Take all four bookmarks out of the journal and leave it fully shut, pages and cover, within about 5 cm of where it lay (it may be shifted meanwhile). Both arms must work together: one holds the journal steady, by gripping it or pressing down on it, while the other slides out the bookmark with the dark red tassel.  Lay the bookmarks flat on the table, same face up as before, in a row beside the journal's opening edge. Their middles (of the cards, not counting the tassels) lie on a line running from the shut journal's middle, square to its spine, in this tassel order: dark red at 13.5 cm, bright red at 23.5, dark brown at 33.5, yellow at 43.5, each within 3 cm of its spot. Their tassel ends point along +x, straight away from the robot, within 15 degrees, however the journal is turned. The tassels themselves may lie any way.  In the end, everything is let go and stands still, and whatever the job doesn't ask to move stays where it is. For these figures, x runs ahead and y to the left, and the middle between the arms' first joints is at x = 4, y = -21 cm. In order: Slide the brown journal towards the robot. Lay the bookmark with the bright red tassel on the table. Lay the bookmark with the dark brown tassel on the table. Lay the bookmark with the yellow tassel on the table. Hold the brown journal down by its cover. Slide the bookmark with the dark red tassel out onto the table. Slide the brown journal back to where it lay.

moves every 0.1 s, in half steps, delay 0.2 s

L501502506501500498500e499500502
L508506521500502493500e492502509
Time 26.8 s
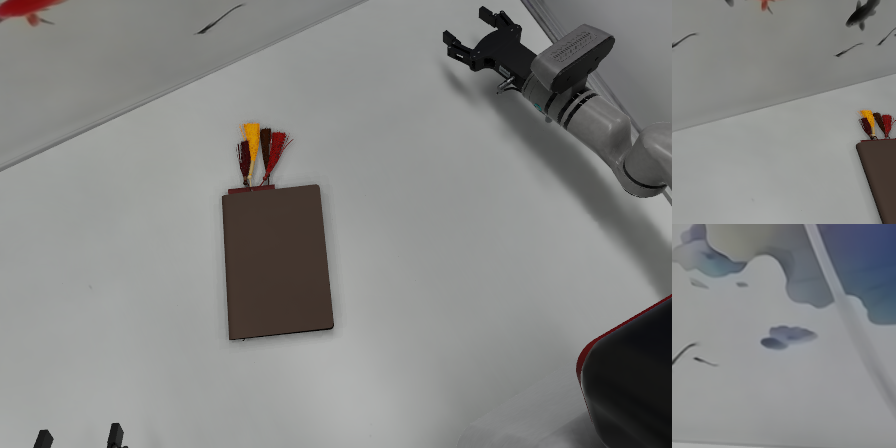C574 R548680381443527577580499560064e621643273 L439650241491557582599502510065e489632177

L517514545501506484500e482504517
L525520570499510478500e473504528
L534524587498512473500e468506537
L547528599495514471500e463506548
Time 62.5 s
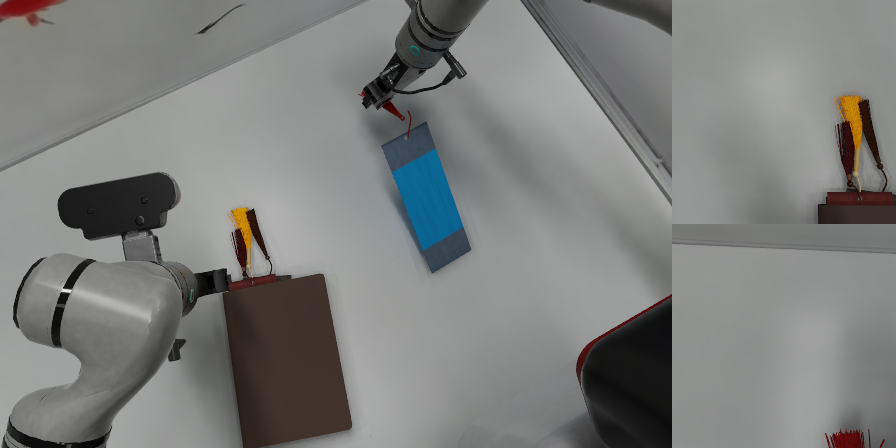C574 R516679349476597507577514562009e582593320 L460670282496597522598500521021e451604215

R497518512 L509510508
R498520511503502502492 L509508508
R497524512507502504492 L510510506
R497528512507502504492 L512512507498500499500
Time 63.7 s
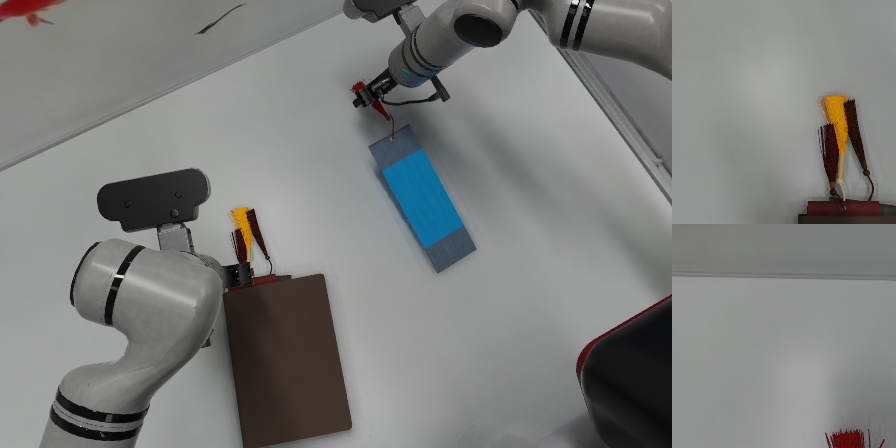C574 R513692357470593522579512560009e584601319 L466676285496598521598500520021e453607219

R501522506 L505506503
R501522506505504503492 L507506504497500501500
R501526506509506505492 L507510507
R505532503511504505492 L509510508
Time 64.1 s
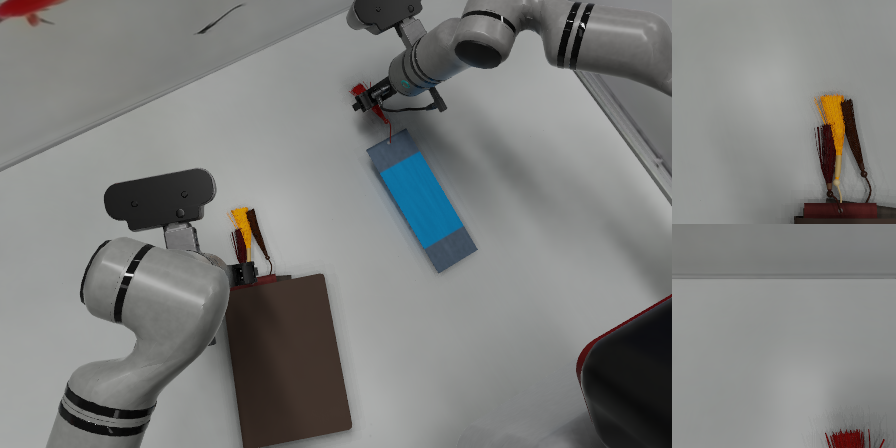C574 R512697359468591526581512557009e585605318 L467677285496598520598500520021e454608220

R503522502508502502492 L507508504
R503510499 L510510506
L513516510
R503502502498500499514 L516518512
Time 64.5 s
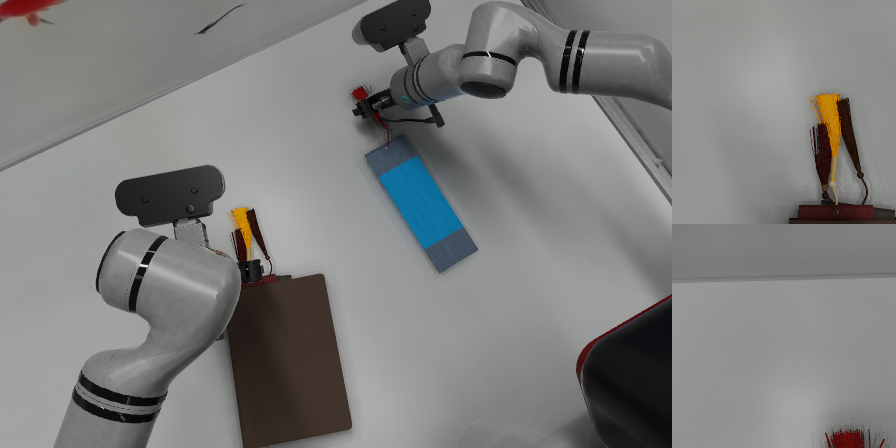C574 R513701359467589531582511557009e586607317 L468679286495598520598500520021e455609222

R502502501498500499512 L517518510498500499500
R500488500500502500509 L514514508
R501476498 L509510508
R506468506 L507508507
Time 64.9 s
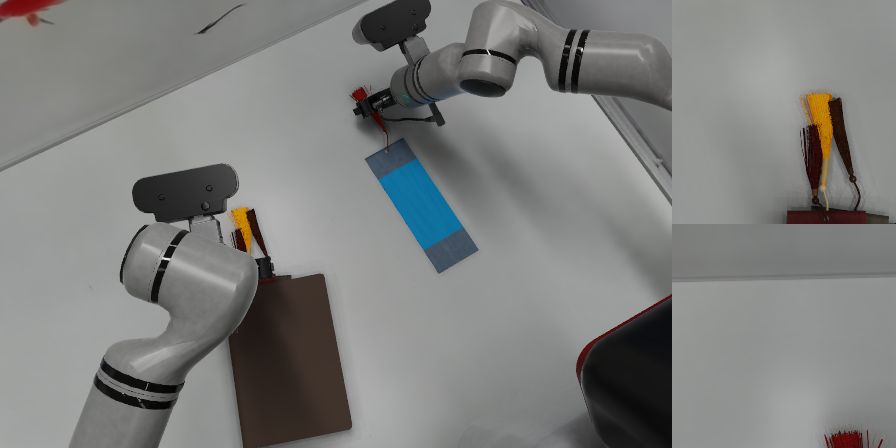C574 R512700358467589531582511556019e587606318 L471683288496598519598500520021e456611224

R507468507 L507508507
R504478505 L506506506
R511482505 L505506503
R520482503499500497500 L505506503
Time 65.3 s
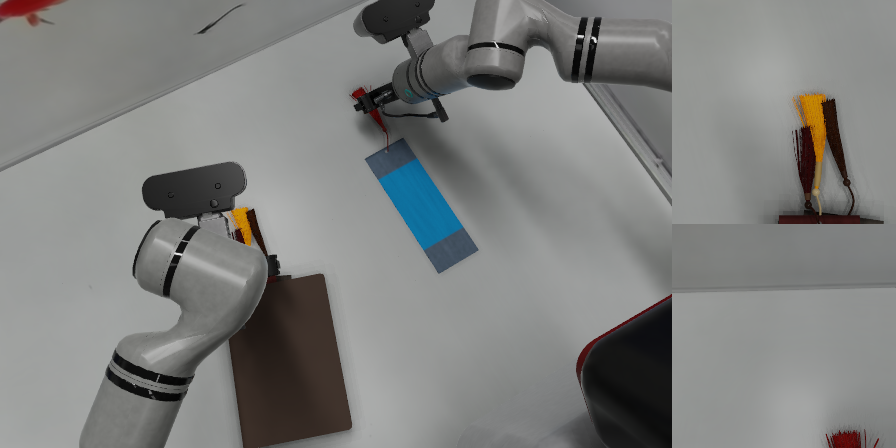C574 R513695358467589531582511556019e589604320 L472684289496598519598500520021e457612225

R527480505500500496500 L505506503
R527480505500500496500 L504506505
R527482505 L504506505
R528482503502502497500 L506506506498500499500
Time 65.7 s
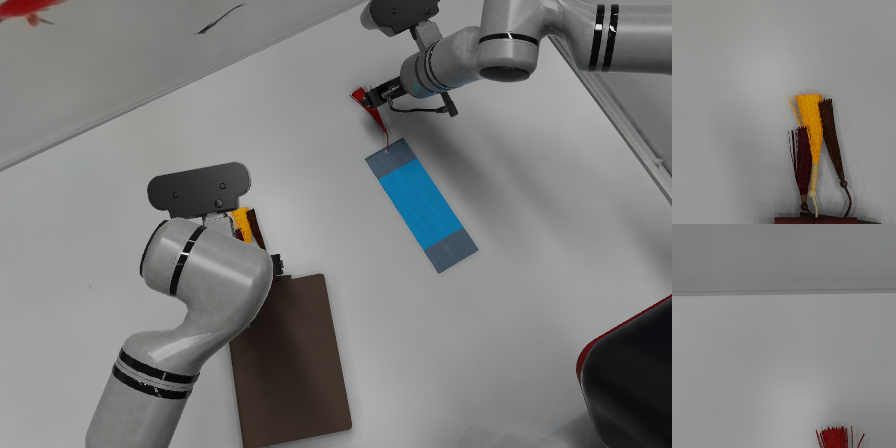C574 R517691358468590531582509557019e592601322 L473685289496598519598500520021e458613226

R527484502503502495500 L505504503
R526484504 L507504504
R528484503500500496500 L508506502
R532484506500500496500 L507506504
